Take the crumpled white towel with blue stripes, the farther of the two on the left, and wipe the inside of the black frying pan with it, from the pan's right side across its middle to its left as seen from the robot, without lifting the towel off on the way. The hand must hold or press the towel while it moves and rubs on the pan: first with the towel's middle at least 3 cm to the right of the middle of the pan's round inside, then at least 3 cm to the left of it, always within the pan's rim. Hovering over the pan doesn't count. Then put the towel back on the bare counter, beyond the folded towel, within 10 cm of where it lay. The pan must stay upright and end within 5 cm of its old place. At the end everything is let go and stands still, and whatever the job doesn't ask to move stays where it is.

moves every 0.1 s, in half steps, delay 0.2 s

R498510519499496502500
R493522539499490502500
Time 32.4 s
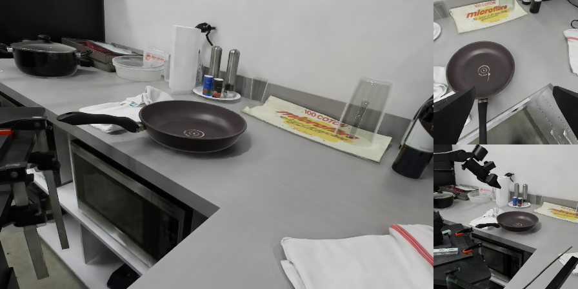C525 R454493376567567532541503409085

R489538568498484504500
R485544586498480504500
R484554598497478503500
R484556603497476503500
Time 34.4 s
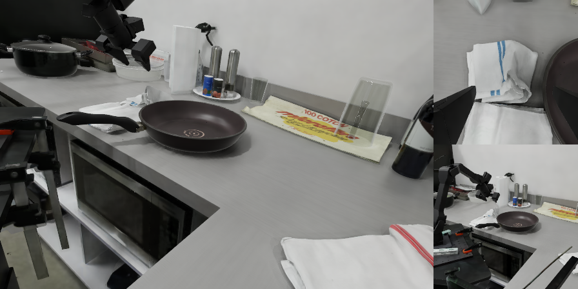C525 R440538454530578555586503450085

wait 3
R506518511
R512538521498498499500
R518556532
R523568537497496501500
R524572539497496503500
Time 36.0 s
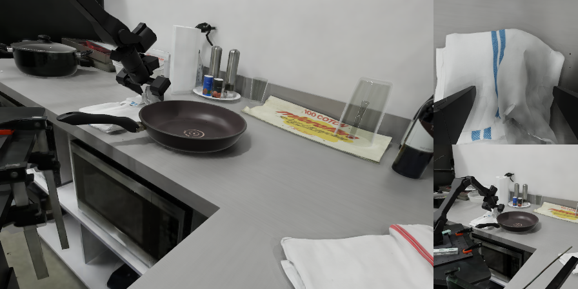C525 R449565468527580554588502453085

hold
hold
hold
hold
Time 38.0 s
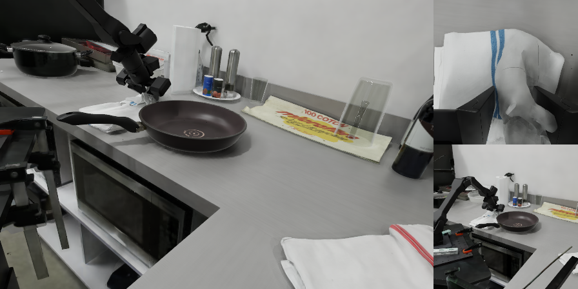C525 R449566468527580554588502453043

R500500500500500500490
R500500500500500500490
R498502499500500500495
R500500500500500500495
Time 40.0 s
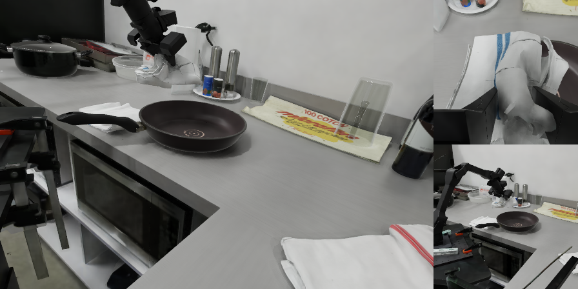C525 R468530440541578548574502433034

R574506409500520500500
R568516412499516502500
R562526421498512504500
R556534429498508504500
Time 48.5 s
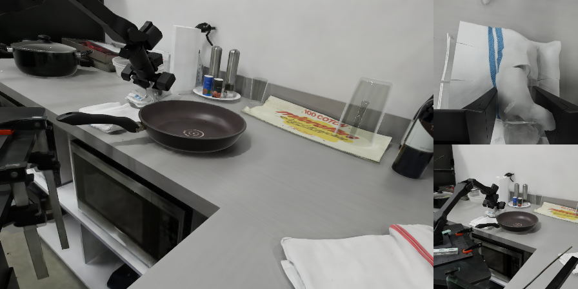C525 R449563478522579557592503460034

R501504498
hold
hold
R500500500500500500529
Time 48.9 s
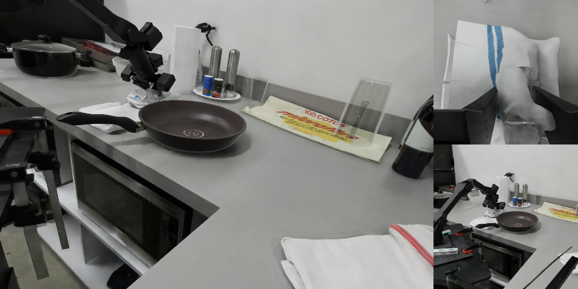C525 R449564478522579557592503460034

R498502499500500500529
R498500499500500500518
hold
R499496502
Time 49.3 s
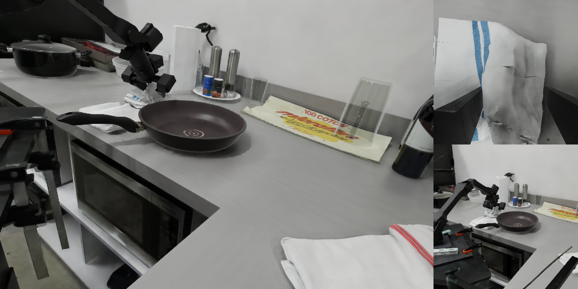C525 R450565477523580556591502459064

hold
R501496503
hold
R492478488500500500505
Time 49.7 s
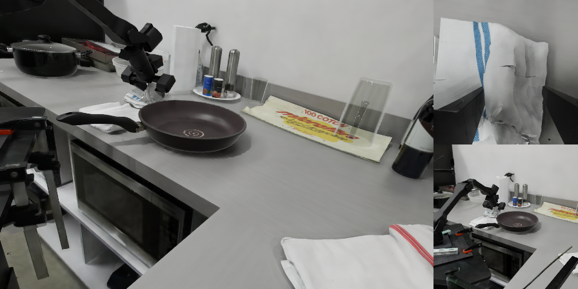C525 R450565477523580556591502459061

R493456473501500498505
R484430458503500499513
R478416451504500500509
R477410448503500497513
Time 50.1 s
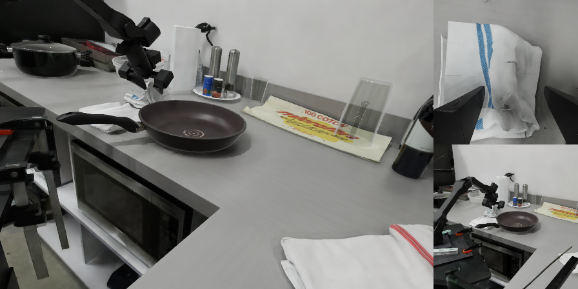C525 R448559474523580556591502459067

R478412446503500497506
R484430458503500499509
R487450470
R494476484
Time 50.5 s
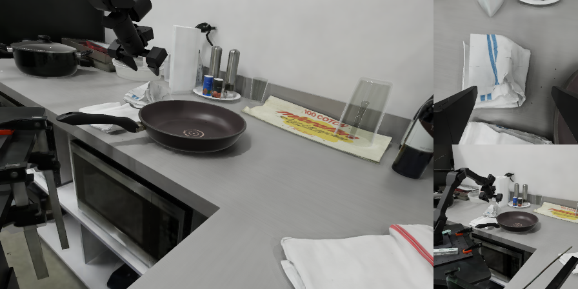C525 R444542464524578558591502459082

R495492496
hold
hold
hold
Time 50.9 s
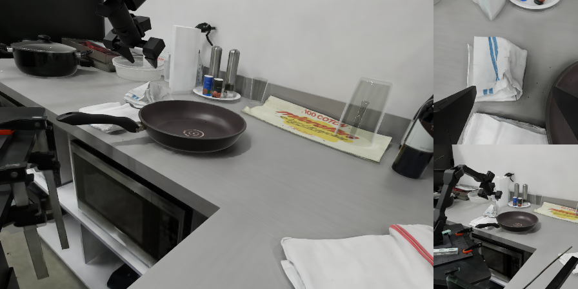C525 R443537461524578558591503459085

hold
hold
hold
hold
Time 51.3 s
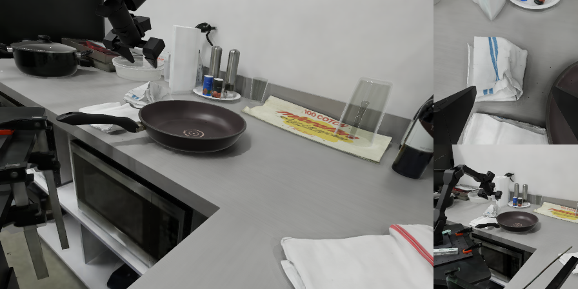C525 R443537461524578558591503459085

hold
hold
hold
hold
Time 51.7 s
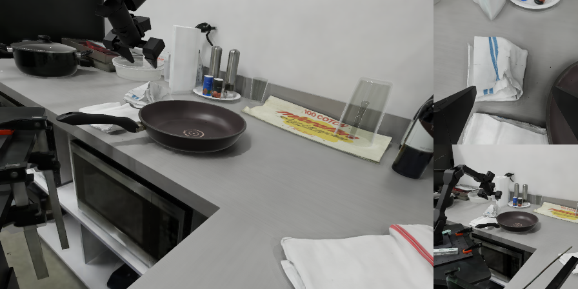C525 R443537461524578558591503459085

hold
hold
hold
hold
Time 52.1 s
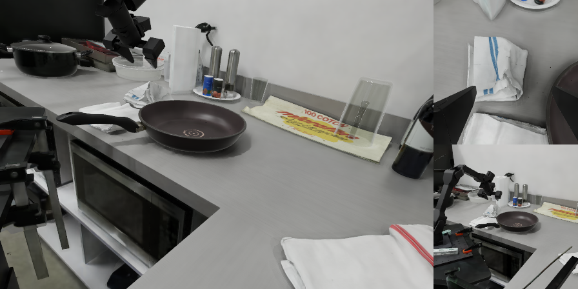C525 R443537461524578558591503459085

done
